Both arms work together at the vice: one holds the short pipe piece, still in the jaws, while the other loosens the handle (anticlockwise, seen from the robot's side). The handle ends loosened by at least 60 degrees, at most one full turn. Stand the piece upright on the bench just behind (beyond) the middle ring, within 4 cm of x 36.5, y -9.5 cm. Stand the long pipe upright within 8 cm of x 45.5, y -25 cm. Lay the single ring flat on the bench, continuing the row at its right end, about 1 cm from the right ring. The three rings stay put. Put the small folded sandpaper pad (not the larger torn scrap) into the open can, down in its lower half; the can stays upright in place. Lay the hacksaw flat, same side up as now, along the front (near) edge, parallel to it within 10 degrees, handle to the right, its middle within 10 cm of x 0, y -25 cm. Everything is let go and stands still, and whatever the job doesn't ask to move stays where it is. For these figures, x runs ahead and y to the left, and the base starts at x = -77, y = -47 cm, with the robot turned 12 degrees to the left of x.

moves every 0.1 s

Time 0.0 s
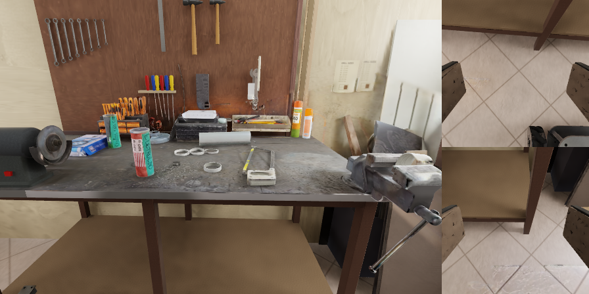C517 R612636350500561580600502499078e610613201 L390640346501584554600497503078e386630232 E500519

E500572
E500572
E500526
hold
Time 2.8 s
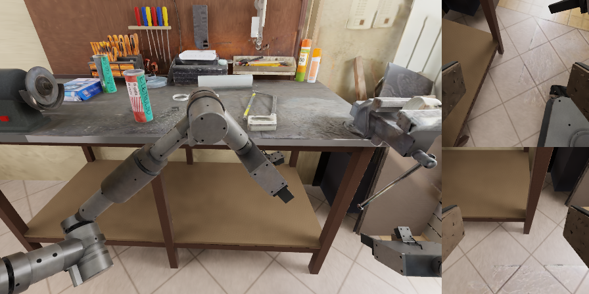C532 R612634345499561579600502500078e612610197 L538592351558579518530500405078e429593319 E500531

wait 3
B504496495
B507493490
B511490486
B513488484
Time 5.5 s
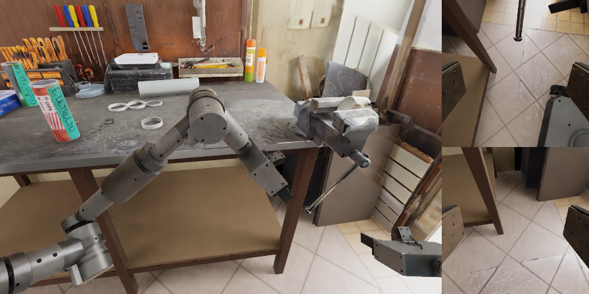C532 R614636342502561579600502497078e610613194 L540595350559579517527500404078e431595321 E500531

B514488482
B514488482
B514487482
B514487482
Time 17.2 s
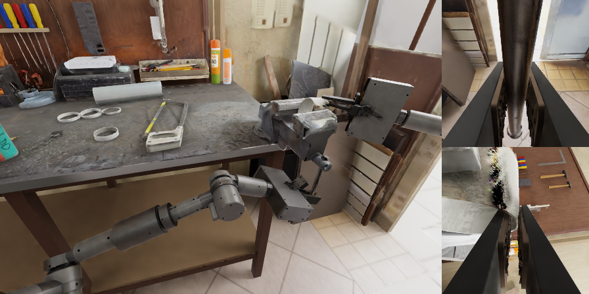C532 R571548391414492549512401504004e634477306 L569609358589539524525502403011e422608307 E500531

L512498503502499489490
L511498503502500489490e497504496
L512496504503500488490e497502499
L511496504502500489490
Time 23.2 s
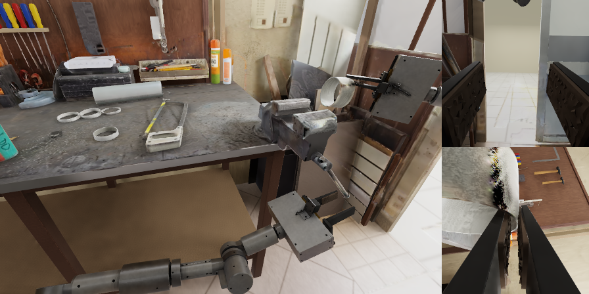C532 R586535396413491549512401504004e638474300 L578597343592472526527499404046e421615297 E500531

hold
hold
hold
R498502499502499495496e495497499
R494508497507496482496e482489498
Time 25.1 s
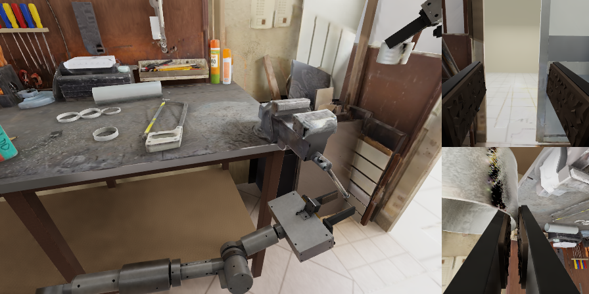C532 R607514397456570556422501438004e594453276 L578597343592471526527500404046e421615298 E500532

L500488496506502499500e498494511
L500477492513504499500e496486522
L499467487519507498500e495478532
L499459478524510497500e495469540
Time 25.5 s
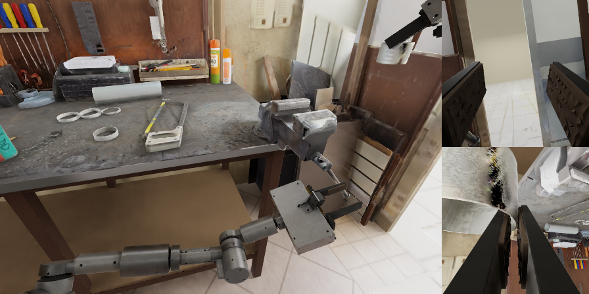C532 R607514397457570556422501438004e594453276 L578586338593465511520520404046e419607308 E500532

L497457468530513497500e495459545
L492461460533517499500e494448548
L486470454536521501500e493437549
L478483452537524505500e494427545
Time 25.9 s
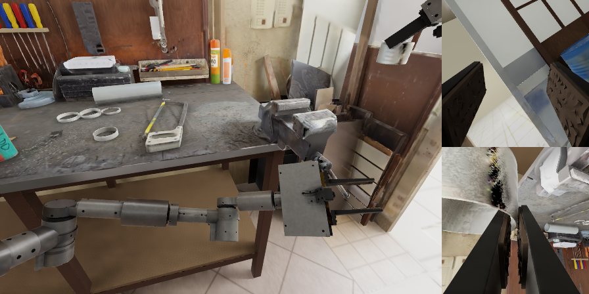C532 R607514396457570556422501438004e594453276 L574571320589469467494564424046e416584327 E500532

L469499456539525510500e492418540
L458513470539525515500e491411531
L446524489538523521500e490406521
L435528513538520526500e488404511
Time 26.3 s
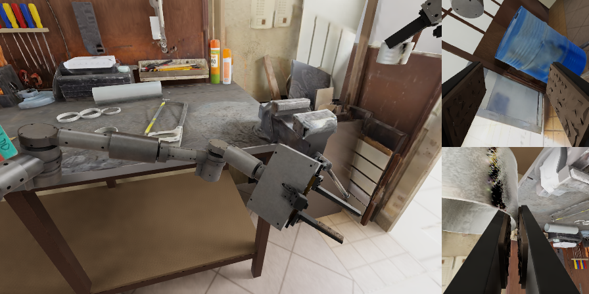C532 R607514396457570556422501438004e594453276 L553578309571521433453585477046e412547339 E500532

L426521538537515529500e486404500
L418510557535508532500e482408490
L412498569532501533500e480414481
L409480577530495531500e477422474
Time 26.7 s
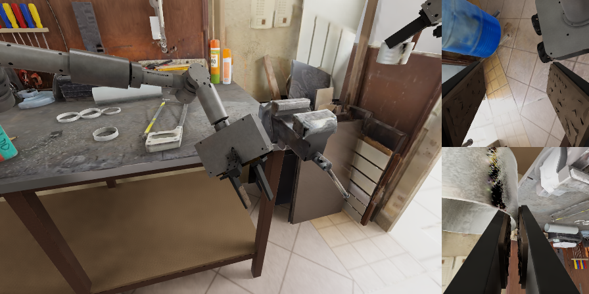C532 R607514396457570556422501438004e594453276 L517582334539579452417553518046e404510334 E500532

L410465574528491529500e477433470
L413453567524487525500e476444468
L420450556521486521500e477454469
L428451544518486517500e479464471
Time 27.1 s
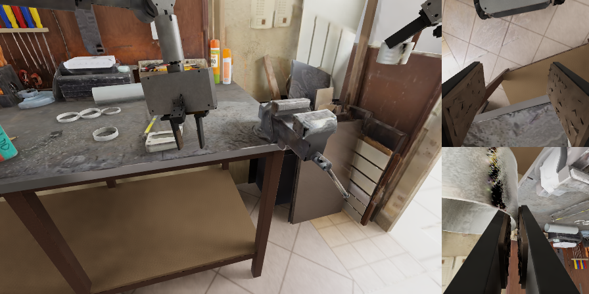C532 R607514396457570556422501438004e594453276 L480564360511599487401513511046e395487322 E500532

L442457531513487512500e482473476
L458466521509490508500e487482482
L476480511506494504500e492491490
L491493503502498502500e497497496
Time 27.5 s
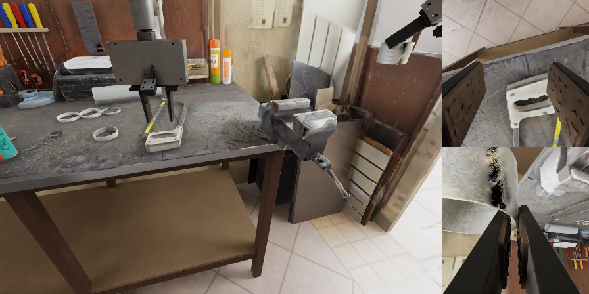C532 R607514396457570556422501438004e594453276 L465553368501600500400501500046e390480315 E500532

L499499500
hold
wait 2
B504503502
B508506503
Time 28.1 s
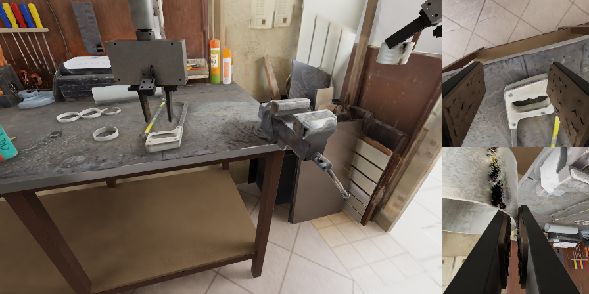C532 R607514396457570556422501438004e594453276 L464553367500600500400500500046e390480315 E500532

B512509505
B514511506
B514511506
B514511507
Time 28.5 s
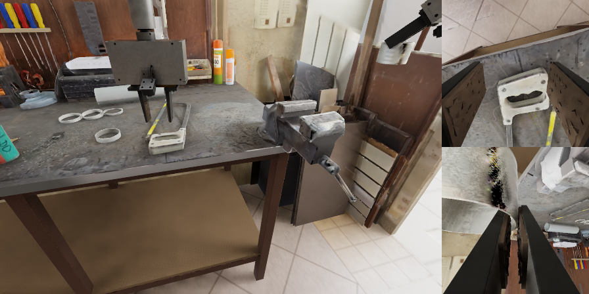C532 R606515396457570556422501438004e593454276 L463553367500600500400500500046e389481315 E500532

B514511507
B514512507
B514512507
B514512507
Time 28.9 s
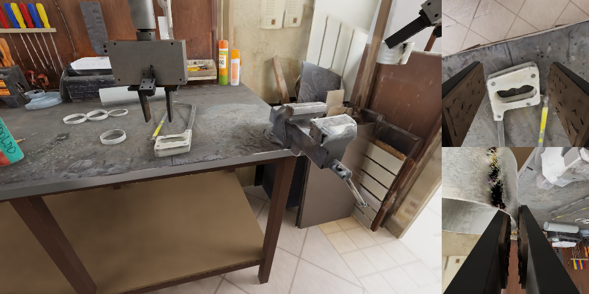C531 R606515398456570556422501438004e593454277 L463554368500600500400500499046e389481316 E500532

B514512507
B515512507
B515512507
B515512507
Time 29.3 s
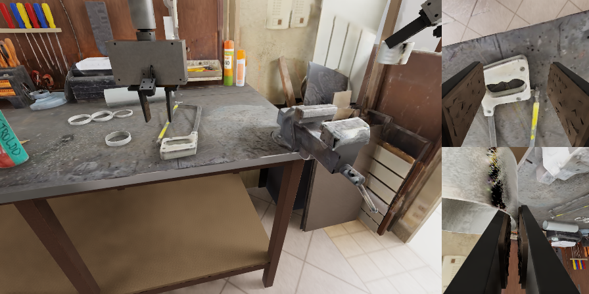C531 R606511398456570556422501437004e594450277 L463550367500600500400500499046e390477314 E500532

B514512507
B514512507
B514512507
B514512507
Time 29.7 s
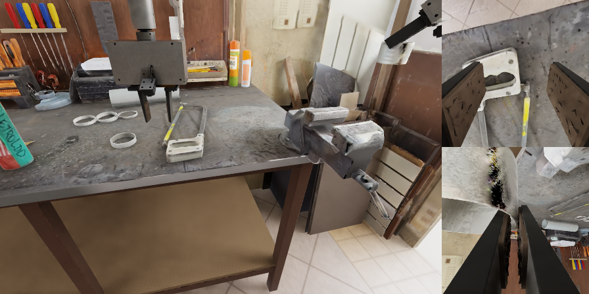C531 R605514399456570556422501437004e593453278 L463553369500600500400500499046e389480316 E500532

B514512507
B514512507
B514511507
B515511507
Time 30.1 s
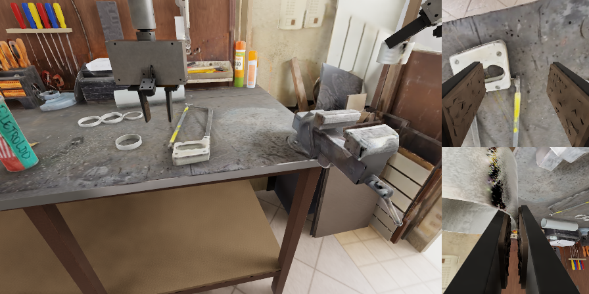C532 R607515396457570556421501438004e594454275 L464554367500600500400500500046e390481315 E500532

B515511507
B514512507
B514512507
B514512507
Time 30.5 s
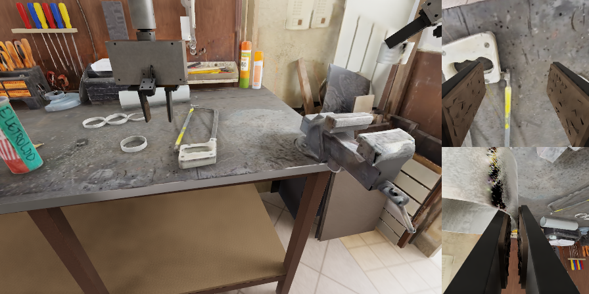C532 R605515396457570556421501439004e592454275 L463554368500600500400500501046e388481317 E500532

B514512507
B515512507
B515512507
B515512507
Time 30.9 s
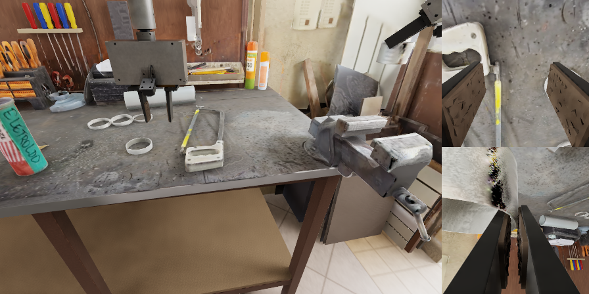C532 R606514395457570556421501438004e593453275 L464553367500600500400500501046e389480315 E500532

B514512507
B514512507
B514512507
B514512507
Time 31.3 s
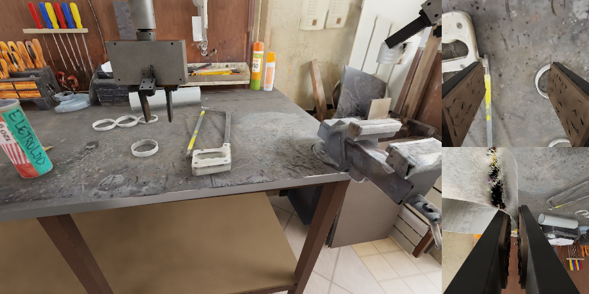C532 R606515397456570556422501437004e594454276 L463554366500600500400500499046e389481314 E500532

B514512507
B514511507
B514511507
B515511507
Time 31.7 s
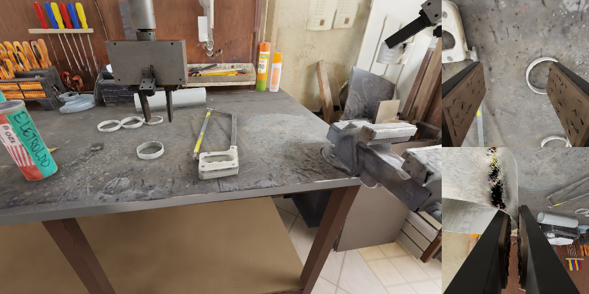C531 R606513398456570556422501437004e594452277 L464552368500600500400500499046e390479316 E500532

B515512507
B515512507
B514512507
B514512507
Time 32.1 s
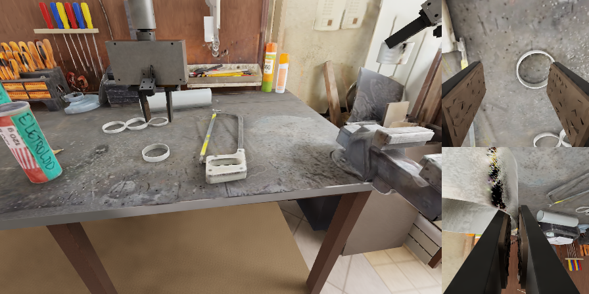C532 R608513396457570556421501438004e594452276 L465552368500600500400500500046e391479316 E500532

B514512507
B514512507
B515512507
B515512507
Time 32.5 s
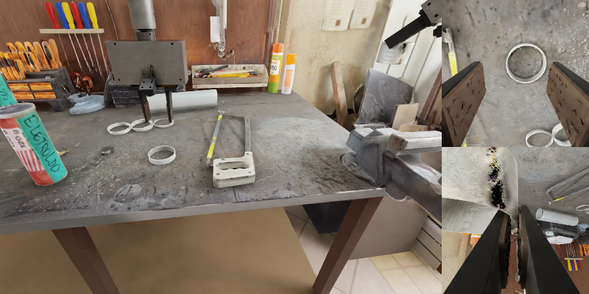C532 R605516397456570556422501438004e592456276 L462555367500600500400500500046e388482315 E500532

B515511507
B514511507
B514511507
B514512507
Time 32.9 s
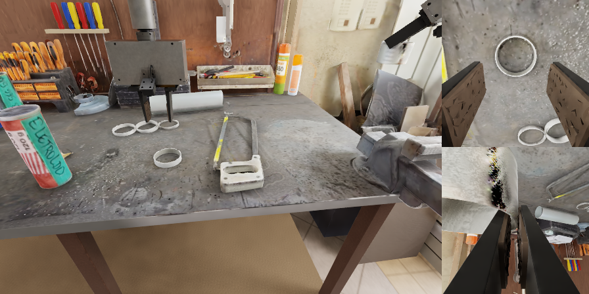C532 R605512396456570556422501437004e593451275 L462551366500600500400500499046e389478313 E500532

B514512507
B514512507
B514512507
B515512507
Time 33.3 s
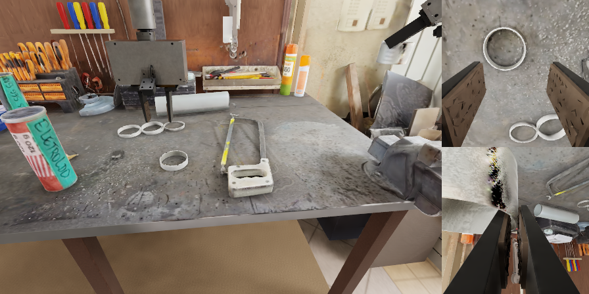C532 R606516398457570556421501438004e593455278 L464555369500600500400500500046e389482317 E500532

B515512507
B515512507
B514512507
B514512507
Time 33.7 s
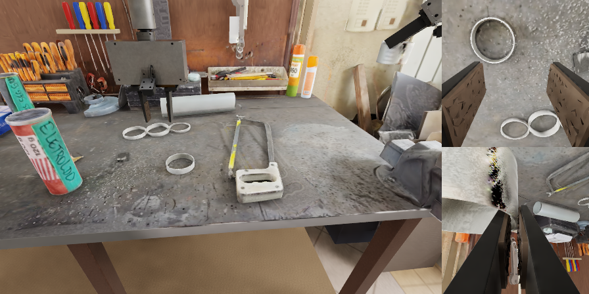C532 R608515397456570556422501438004e595454276 L465554368500600500400500500046e391481316 E500532

B514511507
B514511507
B515511507
B515512507
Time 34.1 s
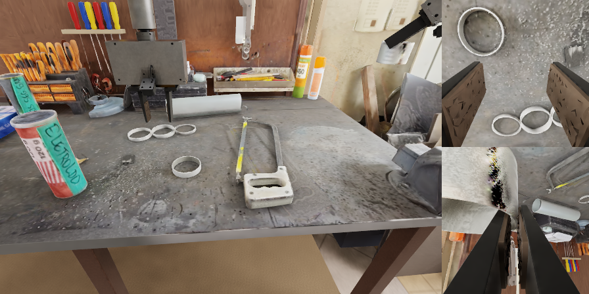C532 R604514395457570557421501439004e590453275 L461553368500600500400500501046e386480317 E500532

B515512507
B514512507
B514512507
B514512507
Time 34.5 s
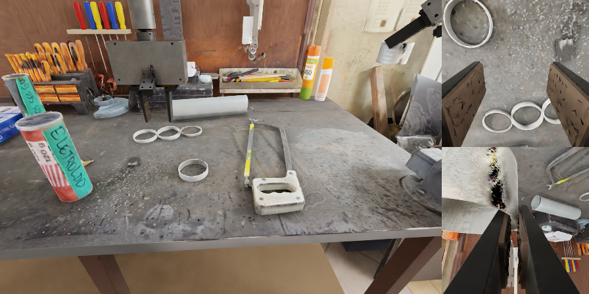C532 R606517400456570556422501438004e593457279 L463556371500600500400500499046e389483318 E500532

B514512507
B515511507
B515511507
B515511507
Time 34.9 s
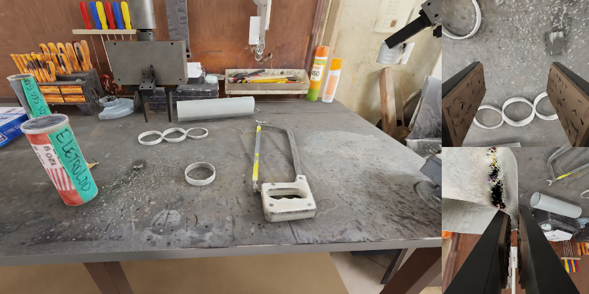C532 R606515393457570556422501438004e593454272 L463553364500600500400500500046e389481312 E500532

B514512507
B514512507
B514512507
B514512507
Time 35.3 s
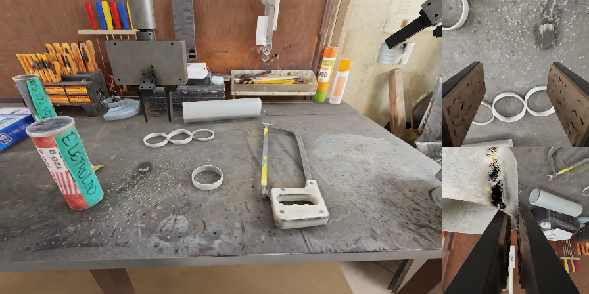C532 R607515400456570555422501437004e596454279 L465553369500600500400500498046e392481316 E500532

B515512507
B515512507
B515511507
B514511507
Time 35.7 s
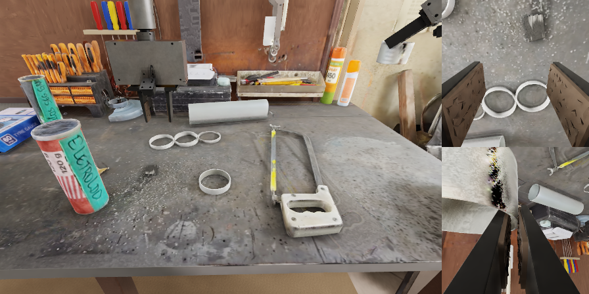C531 R610511398457570556421501439004e596450277 L467550370500600500400500501046e392477319 E500532

B514511507
B510509505
B507506503
hold
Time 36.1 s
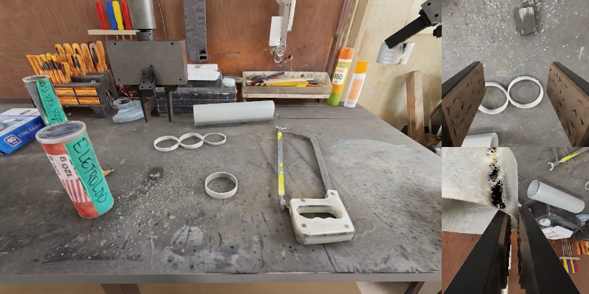C531 R611516396457570556421501438004e597455275 L468555367500600500400500500046e393482315 E500532

hold
hold
hold
L499509498501498500500e496501500
L496530493501493500500e490503501
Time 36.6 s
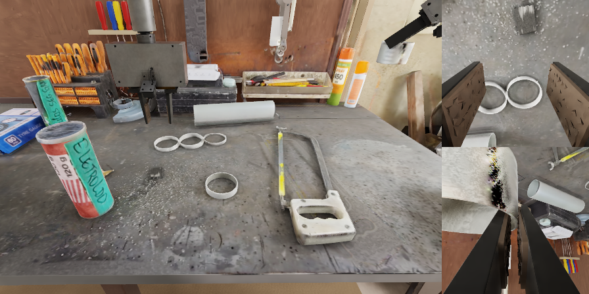C531 R611516395457570556421501438004e597455275 L468556367500600500400500499046e393482315 E500532

L493551484500488501500e485505501
L490560477500486500500e482506502
L491554474500488499500e482506501
L494535480499492499500e489505501
